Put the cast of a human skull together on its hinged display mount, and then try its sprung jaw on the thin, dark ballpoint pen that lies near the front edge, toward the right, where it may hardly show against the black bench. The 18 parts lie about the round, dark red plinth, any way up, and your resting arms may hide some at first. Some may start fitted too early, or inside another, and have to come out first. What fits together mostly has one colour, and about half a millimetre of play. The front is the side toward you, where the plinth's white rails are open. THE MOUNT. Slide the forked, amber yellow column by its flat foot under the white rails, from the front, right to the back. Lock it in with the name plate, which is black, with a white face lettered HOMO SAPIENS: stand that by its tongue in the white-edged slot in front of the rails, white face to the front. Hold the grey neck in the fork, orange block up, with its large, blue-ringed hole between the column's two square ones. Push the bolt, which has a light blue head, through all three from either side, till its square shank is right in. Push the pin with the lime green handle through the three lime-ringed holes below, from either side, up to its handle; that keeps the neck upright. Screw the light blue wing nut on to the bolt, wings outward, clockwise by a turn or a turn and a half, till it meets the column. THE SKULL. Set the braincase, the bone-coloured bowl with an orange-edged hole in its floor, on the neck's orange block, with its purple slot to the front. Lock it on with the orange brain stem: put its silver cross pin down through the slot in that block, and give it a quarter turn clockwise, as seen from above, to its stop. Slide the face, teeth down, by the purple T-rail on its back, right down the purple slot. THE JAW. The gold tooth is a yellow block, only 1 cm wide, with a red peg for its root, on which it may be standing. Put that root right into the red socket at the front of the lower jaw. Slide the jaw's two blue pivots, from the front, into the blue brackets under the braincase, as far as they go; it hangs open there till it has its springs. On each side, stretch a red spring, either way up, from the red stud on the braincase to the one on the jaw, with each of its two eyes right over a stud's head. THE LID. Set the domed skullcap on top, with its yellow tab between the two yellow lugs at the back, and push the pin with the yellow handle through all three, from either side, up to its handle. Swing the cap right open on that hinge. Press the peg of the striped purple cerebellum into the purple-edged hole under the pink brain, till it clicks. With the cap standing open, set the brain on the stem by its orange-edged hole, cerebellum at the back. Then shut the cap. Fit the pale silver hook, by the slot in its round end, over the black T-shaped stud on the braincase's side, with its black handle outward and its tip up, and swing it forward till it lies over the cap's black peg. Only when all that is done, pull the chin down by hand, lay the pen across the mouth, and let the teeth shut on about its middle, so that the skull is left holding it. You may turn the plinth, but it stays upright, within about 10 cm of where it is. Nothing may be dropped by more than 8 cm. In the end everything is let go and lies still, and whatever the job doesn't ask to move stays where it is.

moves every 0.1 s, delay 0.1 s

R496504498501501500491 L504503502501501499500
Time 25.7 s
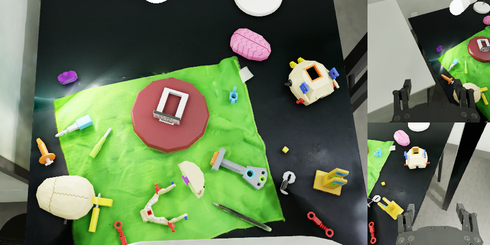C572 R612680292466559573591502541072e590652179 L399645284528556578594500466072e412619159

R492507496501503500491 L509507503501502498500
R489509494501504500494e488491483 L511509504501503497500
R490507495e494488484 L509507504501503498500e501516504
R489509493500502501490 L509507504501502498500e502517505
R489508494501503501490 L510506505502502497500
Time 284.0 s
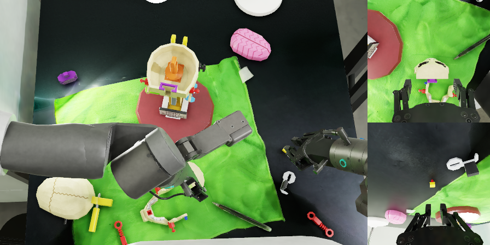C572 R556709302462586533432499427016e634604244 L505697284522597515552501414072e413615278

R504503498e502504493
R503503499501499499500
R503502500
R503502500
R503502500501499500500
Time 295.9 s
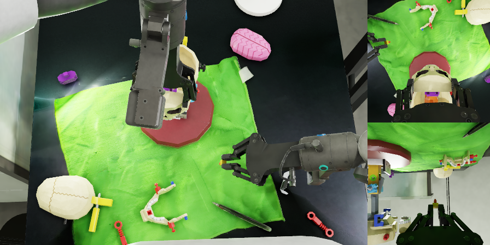C572 R519690289413550502498500400009e630608253 L494662307498597476401502517063e440563279

L501500503500501500490
L501500504
L501500504
L501500502500501500490
hold
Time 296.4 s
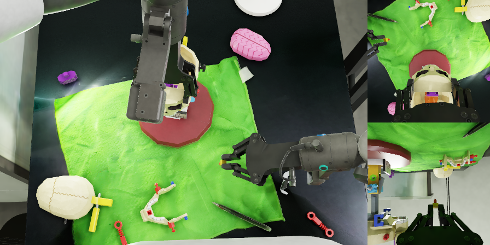C572 R519690289413550502498500400009e630608253 L494662309497597476402502518063e441564279

hold
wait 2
L500499501
L499499501
L500500502
L500501502
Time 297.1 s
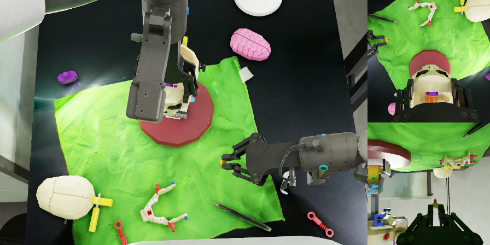C572 R519690289413550502498500400009e630608253 L494662309497597476402502519063e441564280

L500502501
L500502501
L501502501
L501502501
L500504501
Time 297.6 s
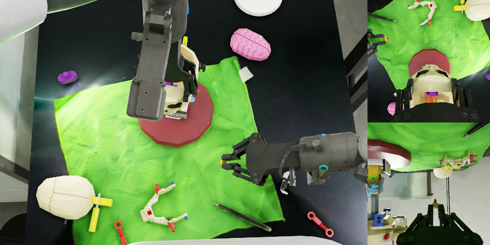C572 R519690289413550502498500400009e630608253 L494663310497597476402501519063e441565280

L500506501
L500505500
L500504500
L500505500
L500505500
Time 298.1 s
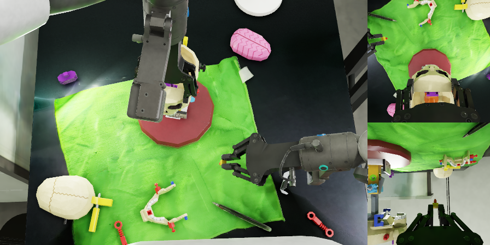C572 R519690289413550502498500400009e630608253 L494664310497597476402501519063e442566281

L500505500
L500505500
L501505500
L501503500
L500503500
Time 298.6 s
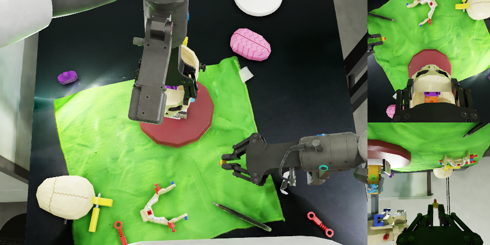C572 R519690289413550502498500400009e630608253 L494667310497597476402501519063e442567281

L500504501
L500505500
L500504500
L500504500
L500504500
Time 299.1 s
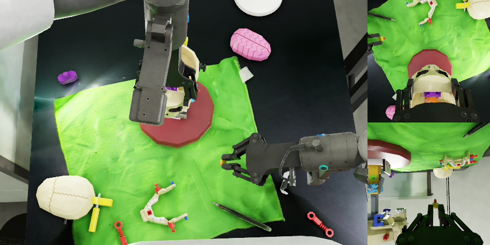C572 R519690289413550502498500400009e630608253 L494668310497597476402502519063e442568282

L500504500
L500504500
L500503500
hold
hold
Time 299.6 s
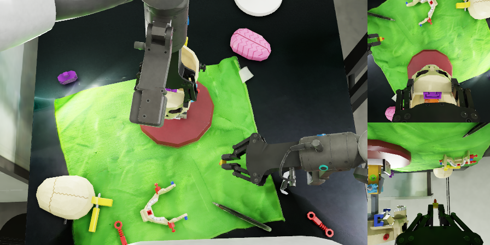C572 R519690289413550502498500400009e630608253 L494670310497597476402502519063e442569282

hold
L500500500500500500514
L500499500500500501509
L500493502500500501508
L500487504
L500485505
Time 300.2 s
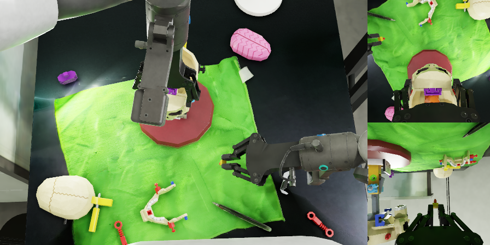C572 R519690289413550502498500400009e630608253 L494668310496597476402501519070e442569282

L500490503
L499494496499497497500
L499495488496493494500
L498496490497494495500
L498501491498495496500
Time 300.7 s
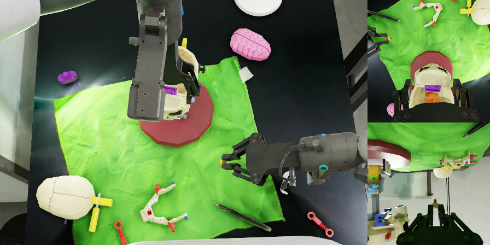C572 R519690289413550502498500400009e630608253 L494665309502596474401506513071e439567280

L498505488497494495500
L497506486496493495500
L497505489497495497500
L498506489497494497500e481509498
L498508488497492496500e477512497
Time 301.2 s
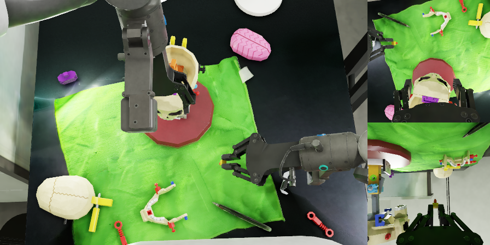C572 R519690289413550502498500400009e630608253 L493667304512595470401513502071e432568279

L498508486496491495500
L499505489497493496500
L498507490497493496500
L497509489496491496500
L495510488496490496500e474518494
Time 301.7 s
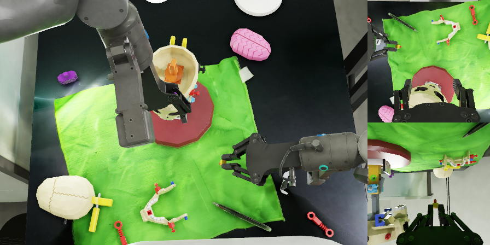C572 R519690289413550502498500400009e630608253 L493671299524592468403520486071e422572277

L497507490497493497500e477518495
L499507490497492496493
L499509490496490496493
L497511488496489496495
L498507491497493498500e483516493
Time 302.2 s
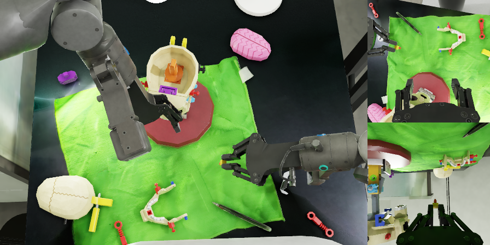C572 R519690289413550502498500400009e630608253 L491675295533589468407524471065e413578275

L497507491497493498495e482518492
L499508491496490496495
L497510489495489496500
L497507492497493498500
L497507492497492498495e485514490
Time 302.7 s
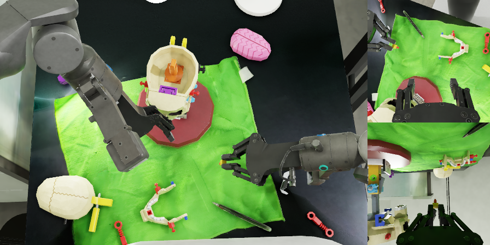C572 R519690289413550502498500400009e630608253 L489680291544585469416526453060e404585270

L497509492496490497495e482518486
L497510489495488496500
L499505493497493497500
L498506492497493498500
L498508492497490497500
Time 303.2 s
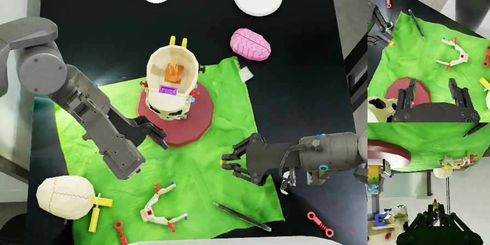C572 R519690289413550502498500400009e630608253 L488684288552581472426526439056e397591265

L496511489496488497500e484517481
L497507492497493498500e489514487
L499505492497493497492
L498507493497490497492
L496511489495488497494
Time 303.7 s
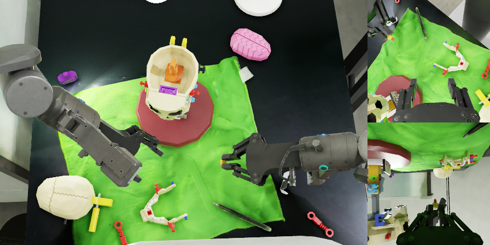C572 R519690289413550502498500400009e630608253 L486688285559577478438526426052e392596259

L498507492497493498500
L498506492497493498495e492511486
L497508492497490497495e490513481
L497510490496488497500
L498506493497493498500
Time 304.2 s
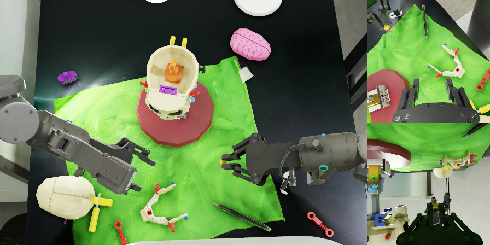C572 R519690289413550502498500400009e630608253 L485693282566574485453524415045e387601251

L498506492497493498500
L498508492496490497500
L497510488495488497500
L498506492497492498500e495508484
L498506491497492498492e495509484
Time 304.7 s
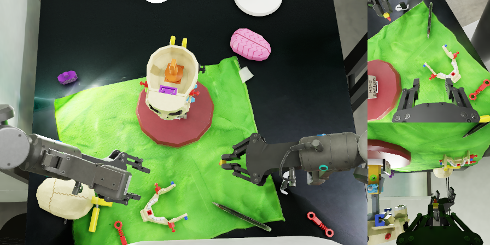C572 R519690289413550502498500400009e630608253 L483697278570571492469520407044e384603245

L498508492497490498492
L496510490496488498494
L498506492497493498500
L498506492497493498500
L498508492496490498500
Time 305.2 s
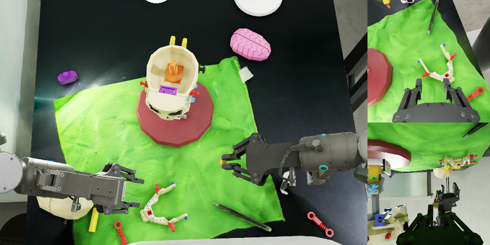C572 R519690289413550502498500400009e630608253 L481701275573569500484517403036e382606238

L496511488495488498500
L498506492497492498500e498505487
L498506492497493499500
L498507493497491499500
L498508491496490498500
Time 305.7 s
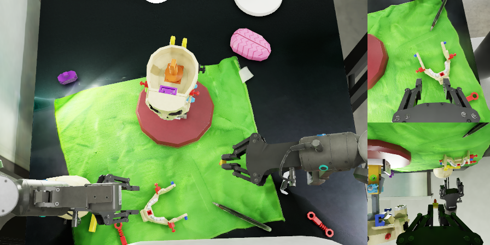C572 R519690289413550502498500400009e630608253 L480705272573567508499512401036e381607233

L498507492497492498500
L499506493497492498500
L499505493497492498500
L499505492497493499500
L499504494498494499500
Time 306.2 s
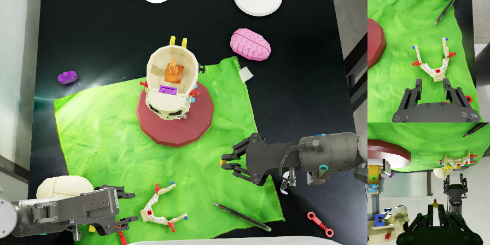C572 R519690289413550502498500400009e630608253 L478709270573566516515507401036e380608230

L499504494498495499500
L500504495498495499500
L501502497498497499500
L501501496498497499500e500503494
L500501497499497499500e500503493
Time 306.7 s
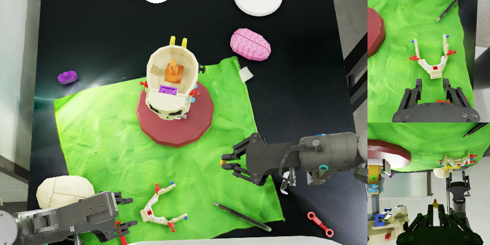C572 R519690289413550502498500400009e630608253 L477711268572567521524504403036e380609229

L499502497499497499500
L499502497499497499500
L499502499499497499500
L499502498499497500500
L499502498499497500500
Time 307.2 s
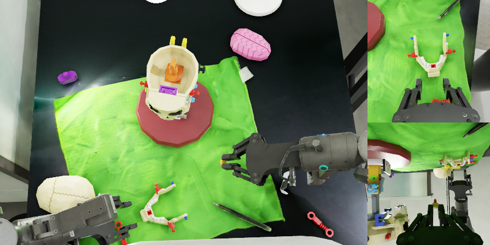C572 R519690289413550502498500400009e630608253 L477713266571566524530502405036e380610227

L500502496499497499500
L499502497499496499500
L499502497499497500500
L499502497499497500500
L500502497498497499500
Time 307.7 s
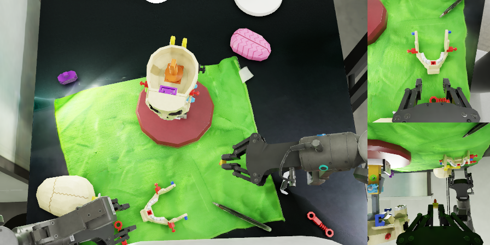C572 R519690289413550502498500400009e630608253 L476714265569567527535501406036e380610227

L500501497498497499500
hold
hold
hold
hold
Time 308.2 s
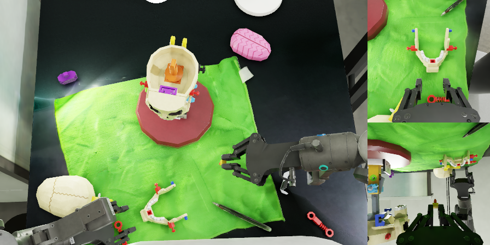C572 R519690289413550502498500400009e630608253 L476715265569567528537500407036e380610226

L504502501
L506504501501500499500
L505504501
L504505500
L504505502
L504505502
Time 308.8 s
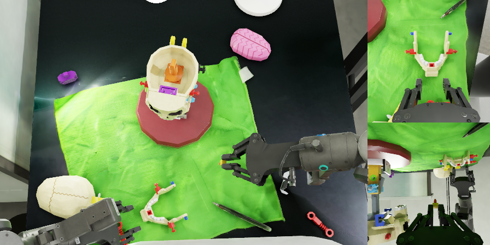C572 R519690289413550502498500400009e630608253 L478716265570566528538500407036e381612229

L504504502501500499500
L503504502
L503504502
L503504502
L503503502
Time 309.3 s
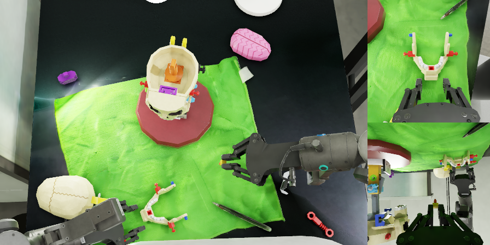C572 R519690289413550502498500400009e630608253 L480718265570565529538500407036e381615232

L502503502
L502503503
L502503503
L502503503
L502503503
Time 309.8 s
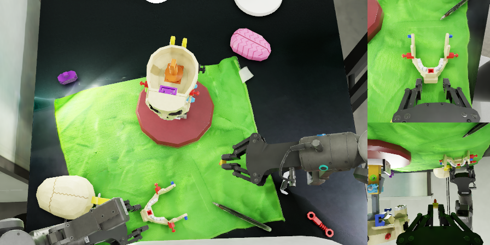C572 R519690289413550502498500400009e630608253 L482719266570565528538500407036e382616234

L502503503
L502503503
L502503503
L502503503
L501502502500500501464
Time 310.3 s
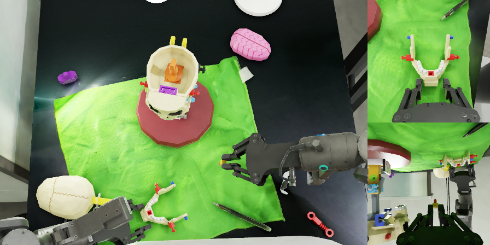C572 R519690289413550502498500400009e630608253 L483720266570565528538500407036e383617236

L500501502500500501464
L500500502500500500477
L500500502500500500478
L500500502500500500478
L500500502500500500478
